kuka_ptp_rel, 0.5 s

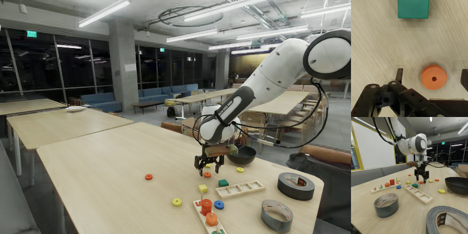R joints -2 27 -5 -114 3 141 20, 607 -80 16, -1 0 -100, 49 87 -1, 78. Camera 195 557 500, 69 -68 -25, -71 -71 -2

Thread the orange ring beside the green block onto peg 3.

PTP_REL {A1 0.19, A2 -0.07, A3 -0.20, A4 -0.02, A5 0.15, A6 -0.03, A7 -0.11}
GRIP(77.6)
